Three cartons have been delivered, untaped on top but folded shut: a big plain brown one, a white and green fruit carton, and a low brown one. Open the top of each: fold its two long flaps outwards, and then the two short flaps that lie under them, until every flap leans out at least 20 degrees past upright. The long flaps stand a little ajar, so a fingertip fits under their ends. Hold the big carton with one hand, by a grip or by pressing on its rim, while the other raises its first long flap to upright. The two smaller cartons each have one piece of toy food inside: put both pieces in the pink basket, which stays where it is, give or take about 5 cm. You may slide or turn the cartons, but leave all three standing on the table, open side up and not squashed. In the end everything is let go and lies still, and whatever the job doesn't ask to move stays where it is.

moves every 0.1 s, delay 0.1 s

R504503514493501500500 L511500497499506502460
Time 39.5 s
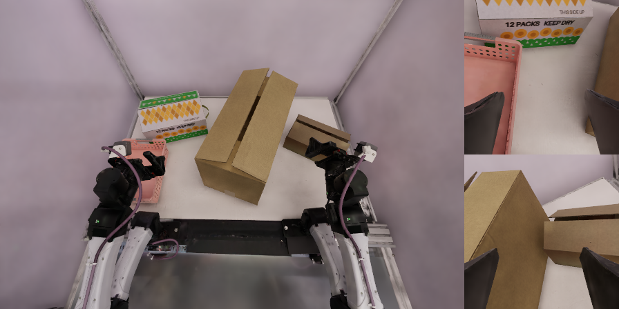C560 R580640346516496599590542487087 L428651340501521598597478504087

R508506527485503500500 L522499495499512503460
R513508540480503500500 L531499492499516505460
R514501544479502501500 L531497491499517506460
R509491531489500501500 L519495493500511505460
R509489528491499501500 L515493494501508504471
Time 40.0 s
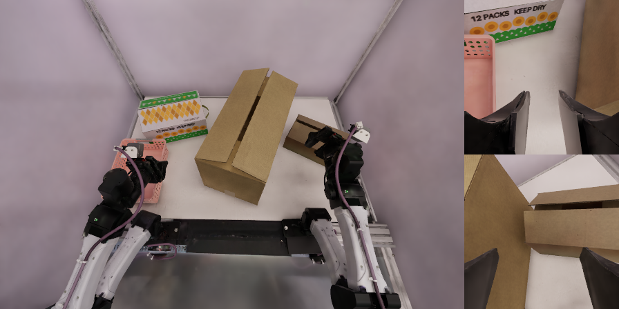C560 R585648358522522595589536472087 L439653338520524595597481484018

R510491529491499501500 L514489494502508504494
R513490528491500501500 L517487494502509504500
R515496534488500500500 L518486493502510504500
R515504534486499500500 L517486493502509503500
R515501531488499499500 L516486493503509503500
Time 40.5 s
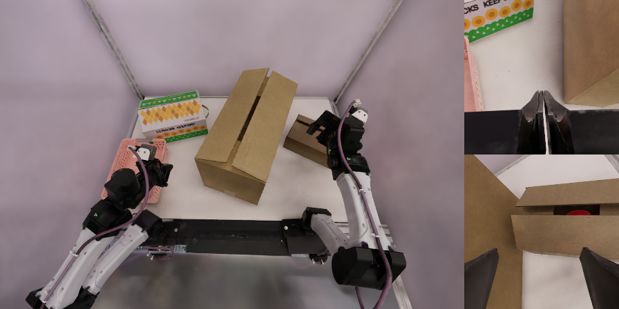C560 R589652370522541589587533464087 L447655335532528590595485471000

R518498533489500499500 L518487492502510503500
R519499534488500499500 L518487493502510503500
R520500535488500499500 L519488493502510503500
R522504535487500499500 L520488493502510503500
R522507533486499500500 L521487492503510502500
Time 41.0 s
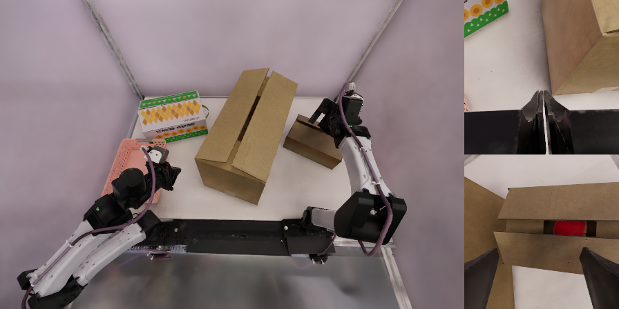C560 R595658384522559578586525456087 L456656332545532583589489456000

R523508533486499500500 L521485493503510502500
R524509534485499500500 L522484493504510501500
R523512532485500500500 L523483493504509500500
R523513531485500500500 L525482493504510499500
R518508520489500500500 L519479497505507497500
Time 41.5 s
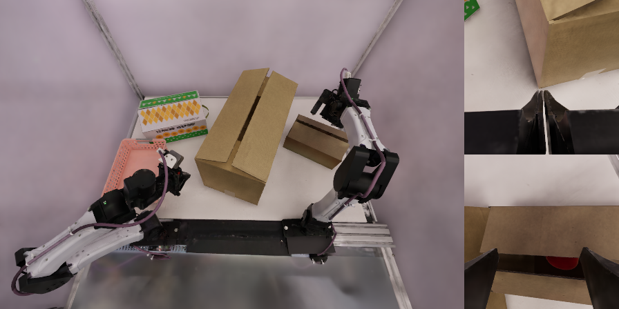C560 R603666398521574564586517452087 L465658327555538574581494442000

R518511517488500500500 L520479498505506497500
R520514516487500500500 L522480497504507498500
R522515522486500500500 L527482495504509499500
R521515518488500499500 L524482496504507498500
R517518508487500500500 L521483498504506497500
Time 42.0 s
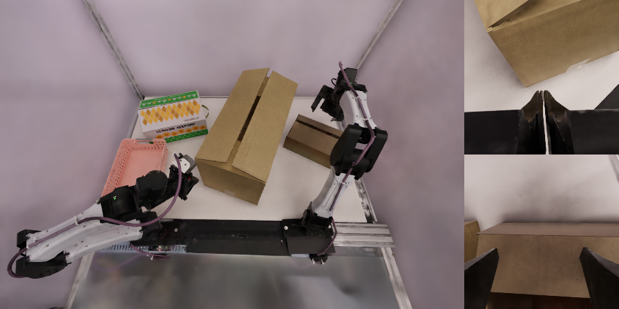C560 R608674410520583552586511450087 L473661323562543566574498432000

R514514501489500499500 L518480498504505496500
R515508502491501499500 L518479499504504495500
R515507502492501498500 L517480499504504496500
R515506501493501498500 L515479500504503495500
R513504499494501498500 L513478501505502494500
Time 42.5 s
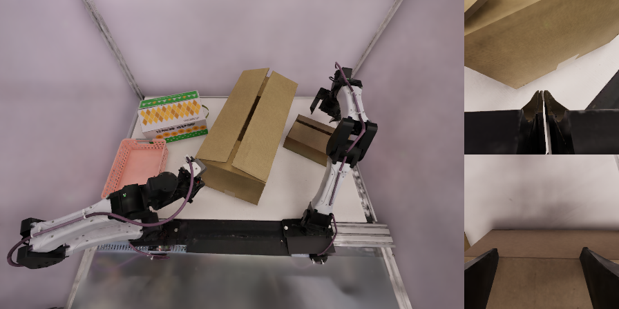C560 R611683413518590541586506450087 L478663321564547560568500427000

R513502498495501498500 L512477502505502494500
R513500499496501498500 L512477502505502494500
R513500500496501498500 L511478502504502494500
R513501500496501498500 L512478502504502494500
R512500498497501498500 L511477502504501494500
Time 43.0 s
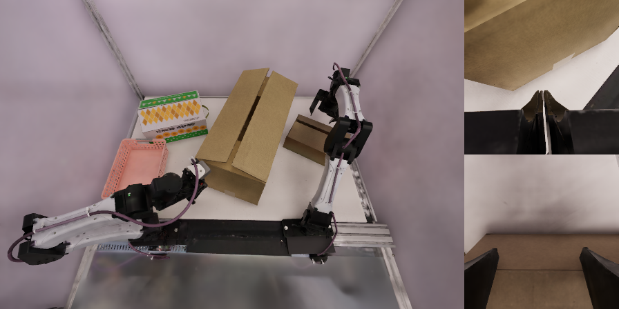C560 R612686415518592536586503450087 L480664320565548559566502425000

R511497496497501498500 L510476502504501493500
R511494495 L508476503504500493500
R511492497 L506476504504500493500
R511493497 L506476504504499493500
R511494497 L506476504504500493500
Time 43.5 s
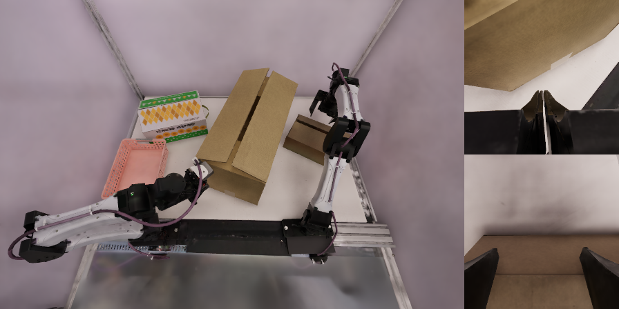C560 R612687415517593533586502450087 L482664320566549557565502424000

R510495498 L505478504503500493500
R507496499 L503486503502500496500
R502498499 L501494501
hold
R497501500
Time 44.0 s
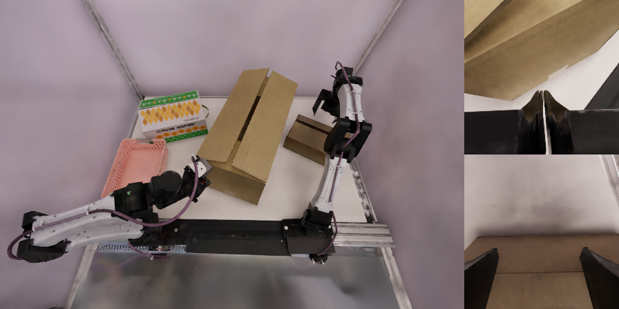C560 R615685414520592533586500448087 L484658320568543559565501424000

R497501500
R497501500
R499512503
R501522506501500501500
R501532506
R501539506
R498530502
R496520499504500500500
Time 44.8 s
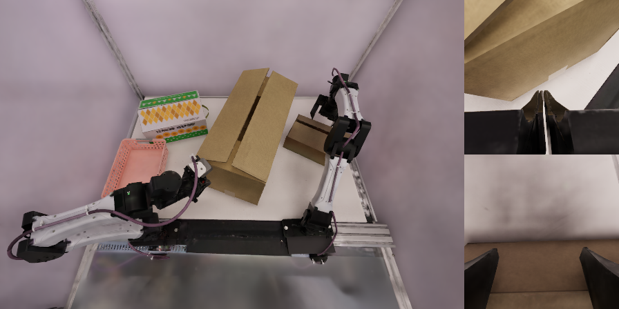C560 R615695413519594530586499448087 L484658320569543559565501424000

R493507494504499500500
R488497484502498502500
R482496471498497504500
R477497462496496505500
R472497454494494505500
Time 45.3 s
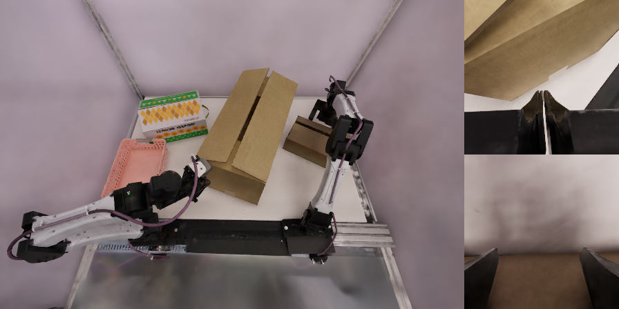C560 R615699410520592533586499450086 L483658321568543559565501424000

R470496452494493505500
R475494461496493505500
R473492464497493505500
R470495461496492505500
R471497462496492505500
